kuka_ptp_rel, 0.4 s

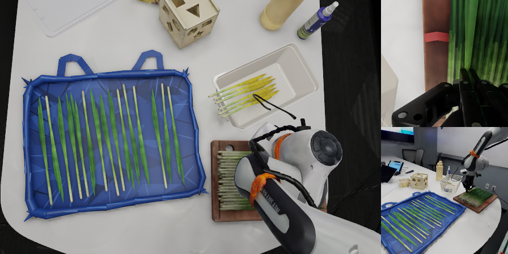R joints -8 16 -6 -139 6 155 -111, 476 -133 70, 0 0 -100, -100 0 0, 6. Camera 435 198 853, 17 -15 -97, -1 -99 15

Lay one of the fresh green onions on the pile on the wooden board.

PTP_REL {A1 0.02, A2 0.05, A3 0.01, A4 0.07, A5 -0.01, A6 -0.04, A7 0.04}
GRIP(0.4)
